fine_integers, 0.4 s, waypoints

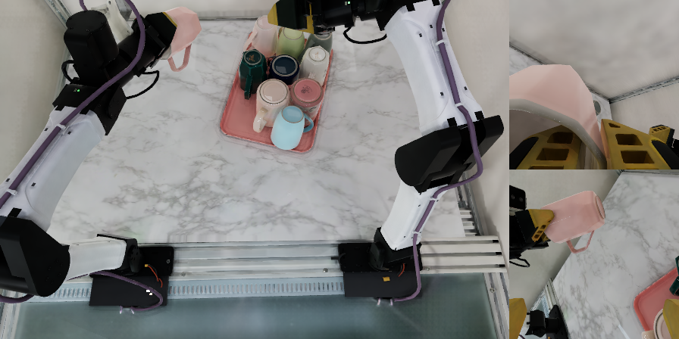R 430 -56 329, 17 89 -43, 55 -45 -70, 92. L 443 164 312, 84 -49 -22, -12 -57 82, 8. Camera -34 7 810, 32 -1 -95, -2 -100 0
42978,-5616,32881,-19962,-4975,-5514,9228,44273,16438,31223,18982,4447,11271,793

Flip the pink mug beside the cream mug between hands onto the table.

42510,-10439,23650,-20371,-11064,-6223,9280,46271,27687,22053,26378,2656,10421,0
